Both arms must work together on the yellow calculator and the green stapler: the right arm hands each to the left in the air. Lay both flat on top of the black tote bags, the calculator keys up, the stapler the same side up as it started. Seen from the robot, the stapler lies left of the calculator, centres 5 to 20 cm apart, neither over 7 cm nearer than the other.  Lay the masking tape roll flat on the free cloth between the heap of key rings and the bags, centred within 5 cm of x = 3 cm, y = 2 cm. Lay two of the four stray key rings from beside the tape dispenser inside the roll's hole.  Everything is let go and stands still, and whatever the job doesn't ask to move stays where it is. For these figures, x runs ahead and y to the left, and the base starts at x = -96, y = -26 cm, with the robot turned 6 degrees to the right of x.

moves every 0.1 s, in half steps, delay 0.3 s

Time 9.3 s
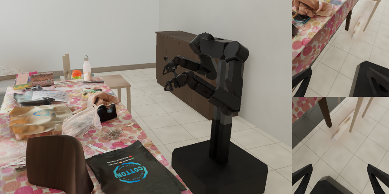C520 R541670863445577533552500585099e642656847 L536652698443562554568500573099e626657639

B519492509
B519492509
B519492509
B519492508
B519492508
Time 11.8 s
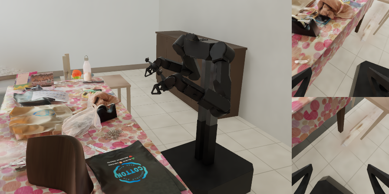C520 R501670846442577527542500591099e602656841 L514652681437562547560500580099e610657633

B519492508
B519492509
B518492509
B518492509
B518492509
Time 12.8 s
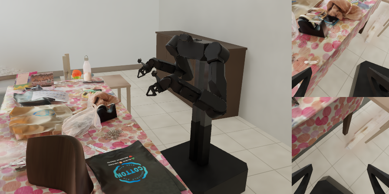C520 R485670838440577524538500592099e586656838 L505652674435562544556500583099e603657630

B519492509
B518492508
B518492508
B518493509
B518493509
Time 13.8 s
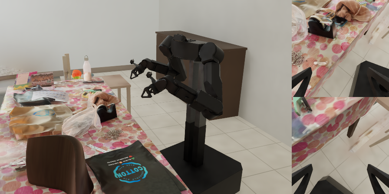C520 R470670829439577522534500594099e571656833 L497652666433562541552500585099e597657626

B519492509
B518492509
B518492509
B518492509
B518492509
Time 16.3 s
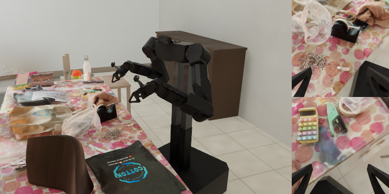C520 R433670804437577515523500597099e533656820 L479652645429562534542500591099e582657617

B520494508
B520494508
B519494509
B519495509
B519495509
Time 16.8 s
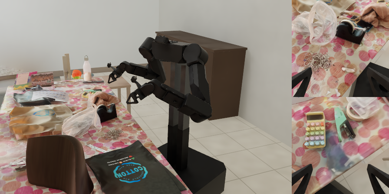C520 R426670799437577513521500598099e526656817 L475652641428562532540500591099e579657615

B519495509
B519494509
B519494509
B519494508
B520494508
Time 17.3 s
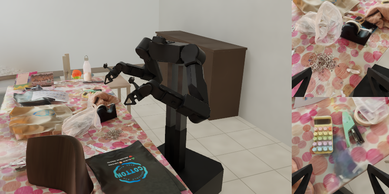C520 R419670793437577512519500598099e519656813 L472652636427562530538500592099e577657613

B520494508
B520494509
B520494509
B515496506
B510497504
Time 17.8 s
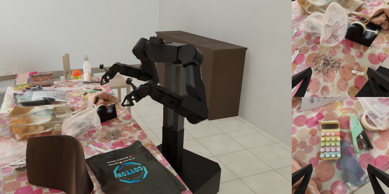C520 R412670787437577511517500599099e512656810 L468652632427562529536500593099e574657611

B505499502
hold
hold
hold
R495516494
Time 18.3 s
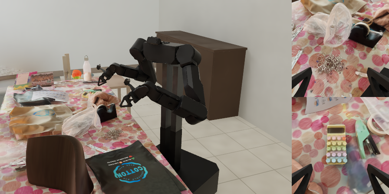C520 R409670784436577510516500599099e507656808 L467652629427562528535500594099e572657609

R488530489
R488544489
R486552494500500497500
R493540498
R500540503497504494500
R497538503
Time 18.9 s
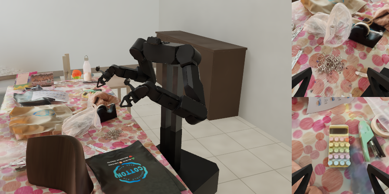C520 R406675782435575509513499599099e506657807 L467652629427562528535500594099e572657609

R500542500
R503534503
R503530503
R501528501
R503530500
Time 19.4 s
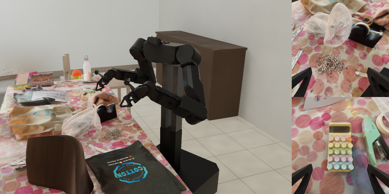C520 R404681782436576509514500599099e506659805 L467652629427562528535500594099e572657609

R503530503
R503530503
R504526502
R506522500
R504516499
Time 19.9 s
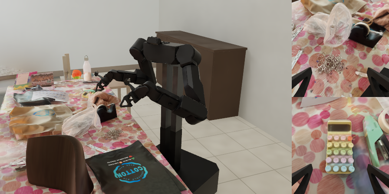C520 R403684782435576509514500599099e506659804 L467652629427562528535500594099e572657609

R503514500
R503514500
R504514502
R506510500
R503506500
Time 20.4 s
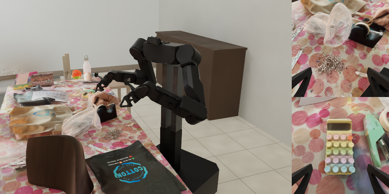C520 R403685782436576509514500599099e506660804 L467652629427562528535500594099e572657609

hold
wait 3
R494516500
R492528500
R494530500
R496524501
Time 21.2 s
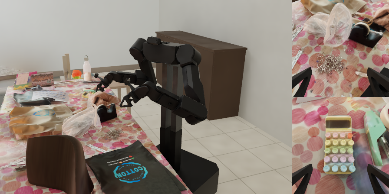C520 R403687782436576509515500599099e506661803 L467652629427562528535500594099e572657609

R494520503
R494518503
R497518503
R497516500
R497516500
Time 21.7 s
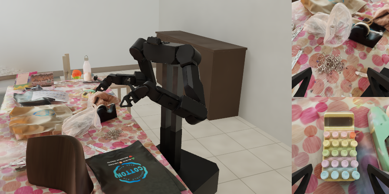C520 R402693782436577510515500599099e505662802 L467652629427562528535500594099e572657609

R497516500
R499510501
R501504501
hold
hold
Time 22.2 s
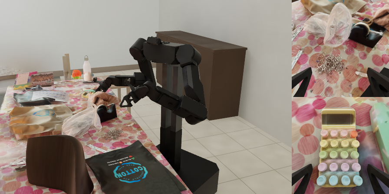C520 R401696783437577510515500599099e505663801 L467652629427562528535500594099e572657609

R500500500500500500460
R500500500500500500460
R500500500500500500460
R500500500500500500460
R500500500500500500460
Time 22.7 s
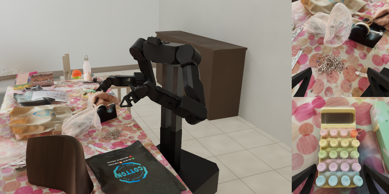C520 R401696783437577510515500599069e505663801 L467652629427562528535500594099e572657609

R500500500500500500460
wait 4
R500480500
R500458500
R497434500497498508490
R489412499495498518490 Le503488489
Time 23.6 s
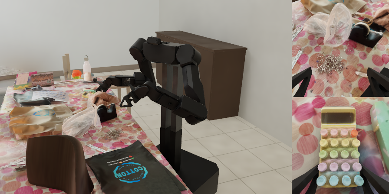C520 R401696783437577510515500599069e505663801 L467652629427562528535500594099e572656609

R487398501491498529490 Le505484487
R492398500487498533490 L504500496
R500422506493500525490 L502496496
R504428502492498524490 L499496499
R504420499487498528490
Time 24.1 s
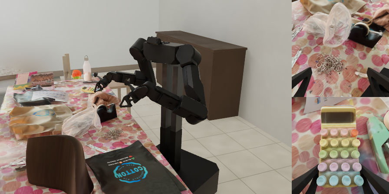C520 R400680782428569503515511598069e507662801 L467652629427562528535499594099e572655608

R504426504493500525490
R506430489496492525490
R507424475496484531490 Le505488490
R513432469506478530490 L495498510494504503500e498490491
R516450464512476525490 L492496518487510506500
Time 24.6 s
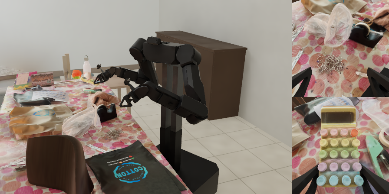C520 R399666780416554494509523597069e512662800 L467651629427562528535500594099e573654608

R518470457515474519490 L483492532487512512500
R517478447516470518490 L477492540487514512500
R518486446519468515490 L472488547488516514500
R517486447521470514490 L469484552487518515500
R515486446521468514490 L472484550487518515500
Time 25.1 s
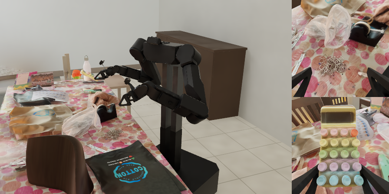C520 R401656770409536478482516597069e517658801 L465651632425561526540511591099e571653606

R513482440520466517490 L472484550487518515500
R510480442522466518490e480482526 L471486548487516515500
R509478441520466519490 L471486551487518515500
R508482447520468517490 L472486552487518515500
R510484445522466515490 L472484550487516515500
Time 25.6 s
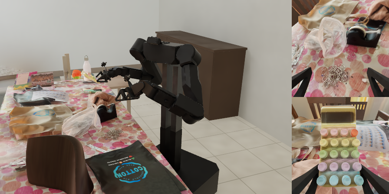C520 R405655757414530459456496590069e517654806 L460649640423557528550528582099e565654607

R511482444522466518490 L473484551488518516500
R511484441520466517490 L472484552487518515500
R513484443520466517490 L472484550488516514500
R513480440520464519490 L472482552488518514500
R514482441522464518490 L474486548487518515500
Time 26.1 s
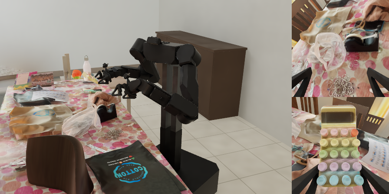C520 R408654744423527442437476574069e510651811 L455648649420553530556546569099e557654607

R516480440520464517490 L472486550487518515500
R516476437520464519490 L474488548487516512500
R517478436519464521490 L472486550488516514500
R519478437517464519490 L472486550488516514500
R515476436517464519490 L474488548487518512500
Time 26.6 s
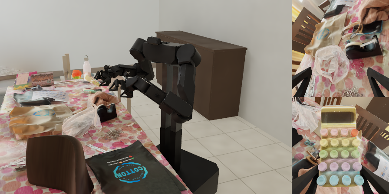C520 R410653732437531428424456548069e498648816 L450645658419548534559561553099e549654608

R515474436517464522490 L474486548487518512500
R517476436517464522490 L474486543487514512500
R519476437517464519490 L482494530495508507500
R519476437517462519490 L489498518
R516476437517464522490 L491500508
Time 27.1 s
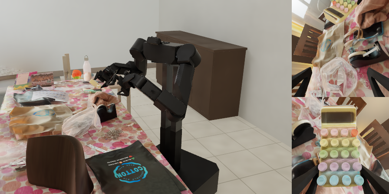C520 R414653718454536419421441518069e480644818 L445642668419544538557574535099e542652609

R516480440519466521490 L491502508
R513482461511476515490 L491502508
R513482467509478513490 L494500508
R514488468511480512490 L498500507
R513484464511476515490e434476481 L498500504
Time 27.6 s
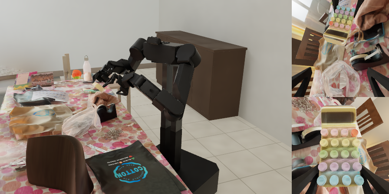C520 R417651705472544415429431488069e460639816 L444642669419543539557575535099e539652609

R505486476508484512490
R504488480505488509490
R504492483507488507490
R504490483508488509490
R502490485508488509490
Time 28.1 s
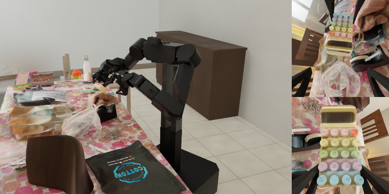C520 R419650699480548414435428475069e449636813 L444642670419543539557575535099e539652610

R502490485505488509490
R501492486505490509490
R498494491505494506490
R494494497504496504490
R494496500
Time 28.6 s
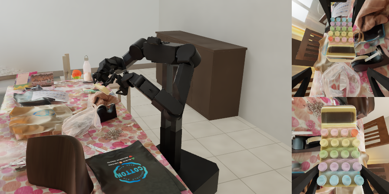C520 R421649695486550415441427467069e443633810 L444642670419543539557575535099e539652610

R494496500
R496494501
R493494501
R496496501
hold
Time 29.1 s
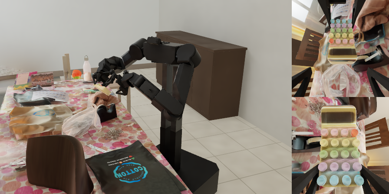C520 R421649695486551415442427465069e441632809 L444642670419543539557575535099e539652610

hold
hold
L487510509
L472518517
L468520524
L472520520
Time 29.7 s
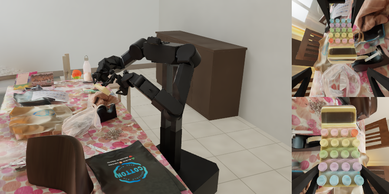C520 R420649695486552416443426464069e440631809 L443642670419543539556575534099e537652610

L478520514
L488516508
L491512508
L490510507501498499500
L488512511
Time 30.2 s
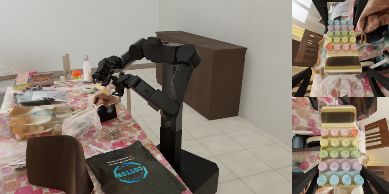C520 R420649695486552416443426464069e440631809 L436645674419543540557575534099e532653614

L490512509
L491514508
L490512507
L494508505
L498506504
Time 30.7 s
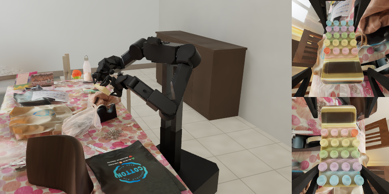C520 R420649695486552416443426464069e440631809 L434647676419543539556575535099e530654615

L500506500
L501504501
L503504500
L501504501503500500460
L501502501503500500460
L501502499500498500460
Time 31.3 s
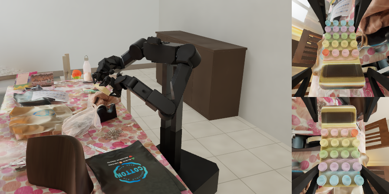C520 R420649695486552416443426464069e440631809 L433648677419543539557575535099e529654616

L500500497500498500460
L501498499500500500460
L500498497500500500460
hold
hold
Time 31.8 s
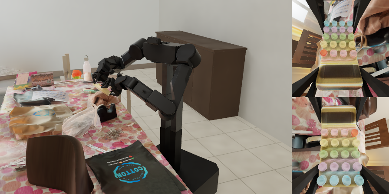C520 R420648695486552416443426464069e440631809 L433648677419543540557574535068e530655616

hold
hold
R500500500500500500525
R501500499500500500525
R500500500500500500522
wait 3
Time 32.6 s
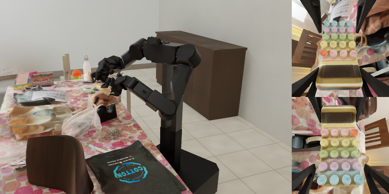C520 R420648695486552415443426464091e440631810 L433648677419543540557574535068e530655616

hold
R492498518 L511500482
R484496539 L522502464503498500490
R474504555501510499500 L531506445507492496490
R473510559500516494500 L534502437510488496490
R476512557495522488500 L535498447513488496490
R476522560492530483500 L535500449516488494490
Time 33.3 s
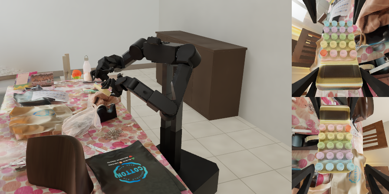C520 R418646700486550415444425465091e445630813 L435649672419544540558572538068e534655614

R480526561491532481496 L534500445516486497490
R480526561490534482500 L533502444516484497490
R480526561488536481500 L537504445516486494490
R481526563490536480500 L535502447516486494490
R481526563490536480500 L533500444514484495490
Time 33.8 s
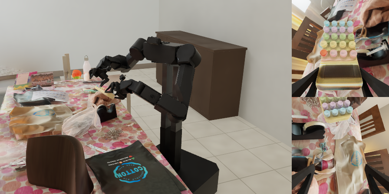C520 R412647713472547416433428482088e460633819 L443650659417542536556563554068e547656611

R481526563490534480500 L534502445516486494490
R483528564490534480494 L535502447516486494490
R480530567491536481494 L534502442514484495490
R482528567490536482495 L535504447514484495490
R484528566488536481500 L534504445513486494490
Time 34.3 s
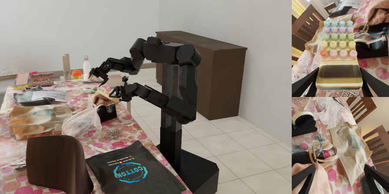C520 R407650725456544422422438509085e476638821 L450650646416542533552550569068e559656609

R485530567490536480500 L532504446513486494490
R485530567491534481500 L531506439513482494490e545500502
R485530567491534481500 L531512442515482492490e544502506
R485530567490536480500 L530512441513482494490
R488530567490536480494 L529510439512482495490
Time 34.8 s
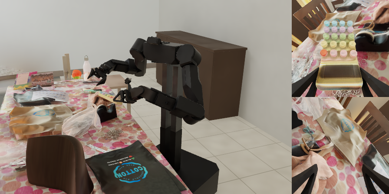C520 R401653739441543432421450536080e487641820 L457650634414542528545537581068e570655608

R489530569491534481494 L529514434512482492490
R491532568491534481500 L527518435512482492490
R489532569491534481500 L526518433509480492490
R492532566490532482500 L526520436509480492490
R494532568491532484500 L524520438509480492490
